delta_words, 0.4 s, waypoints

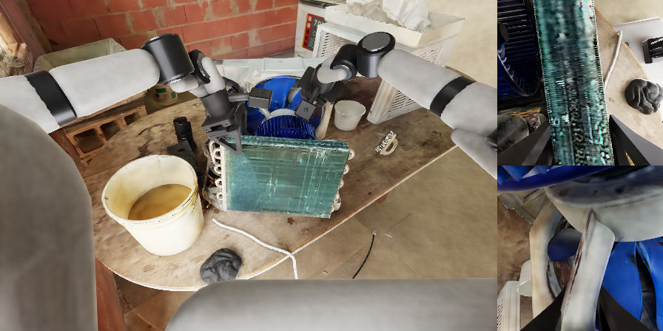R 173 376 627, -4 87 49, -86 -28 43, 22. L -28 360 426, 37 92 -13, -19 -6 -98, 45. Base. Camera 612, -2 71 70, 100 2 0

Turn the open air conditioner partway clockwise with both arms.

R right 4 down 2 near 1 tipaway 0 close 6 L left 8 up 7 away 9 tipaway 2 ccw 1 close 43 B500500498
